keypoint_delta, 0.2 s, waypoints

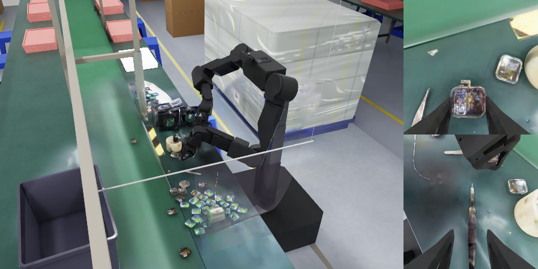R -13 1147 1651, -21 72 -67, -96 -1 29, 41. L -101 1178 1513, -49 87 -3, -7 0 100, 42. Camera 1225, 0 56 83, 100 0 0

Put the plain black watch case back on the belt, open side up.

R499500500505501501496501504 L503500495498499485497499511
